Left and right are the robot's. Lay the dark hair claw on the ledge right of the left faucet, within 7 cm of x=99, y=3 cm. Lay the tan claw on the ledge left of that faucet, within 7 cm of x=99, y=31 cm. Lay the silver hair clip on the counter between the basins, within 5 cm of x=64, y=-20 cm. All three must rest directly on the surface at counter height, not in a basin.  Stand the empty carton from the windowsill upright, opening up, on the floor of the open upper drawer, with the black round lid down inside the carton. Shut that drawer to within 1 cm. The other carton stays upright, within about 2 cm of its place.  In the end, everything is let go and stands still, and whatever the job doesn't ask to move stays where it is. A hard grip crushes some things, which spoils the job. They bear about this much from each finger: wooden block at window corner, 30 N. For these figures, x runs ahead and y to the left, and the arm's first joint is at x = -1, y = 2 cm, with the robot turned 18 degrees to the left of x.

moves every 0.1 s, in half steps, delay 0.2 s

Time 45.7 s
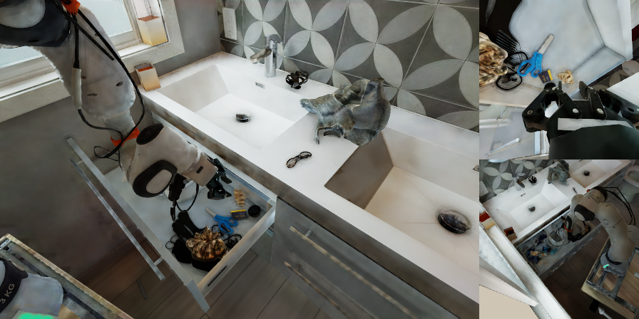C545 R484660375547587518500479598044e416514341

hold
hold
R498502504
R502516505495494497505
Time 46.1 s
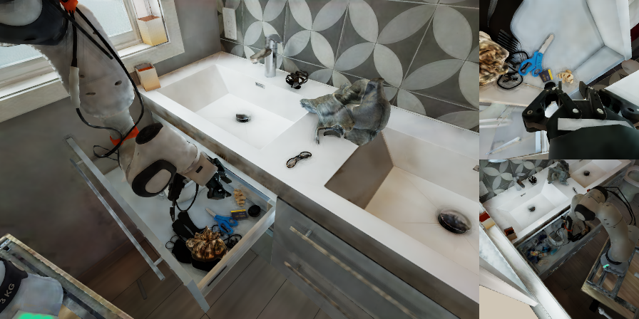C545 R484659375547587518500479598044e416514341

R506530505488488492505
R512542508486486489500
R518550509485486486500
R521544512488490488500
R526544515492494489500
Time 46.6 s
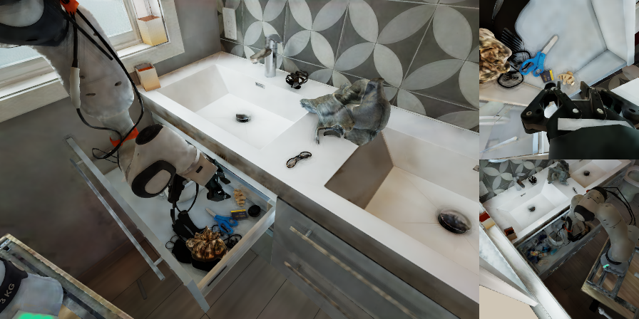C545 R483662374547587516494484599049e415516343

R530538517495496491500
R532534516499498493500
R531528515499498493500
R529528514499498493500
